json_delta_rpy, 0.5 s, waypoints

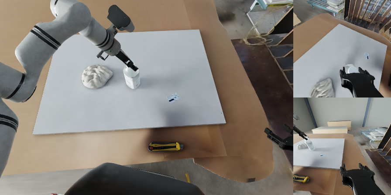R 335 -418 202, 76 33 -56, 38 -92 -2, 63. L 515 157 194, 31 -28 -91, -67 -75 0, 62. Camera 132 7 721, 41 9 -91, 21 -98 0

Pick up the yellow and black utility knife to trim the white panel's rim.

{"left": {"position": {"x": -17.9, "y": 16.5, "z": 57.1}, "rotation": {"roll": -0.1, "pitch": -0.1, "yaw": -0.1}, "grip": 1.00}}
